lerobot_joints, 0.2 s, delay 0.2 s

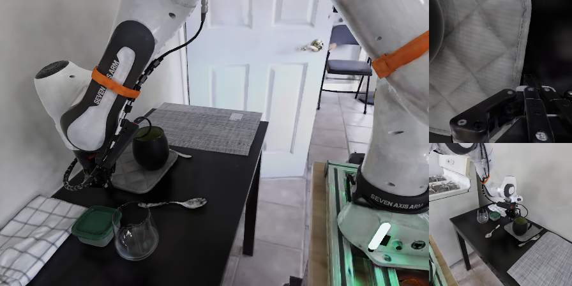R joints 10 42 -5 -102 -11 142 13, 646 32 13, -1 -16 -99, -2 99 -16, 1. Camera 182 508 511, 27 -81 -52, -95 -31 -2
{"j1.pos": 9.5, "j2.pos": 41.6, "j3.pos": -4.7, "j4.pos": -102.0, "j5.pos": -11.2, "j6.pos": 141.7, "j7.pos": 13.4, "grip.pos": 1}

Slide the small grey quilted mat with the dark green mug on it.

{"j1.pos": 9.8, "j2.pos": 39.8, "j3.pos": -5.7, "j4.pos": -106.1, "j5.pos": -12.1, "j6.pos": 144.6, "j7.pos": 13.8, "grip.pos": 2}
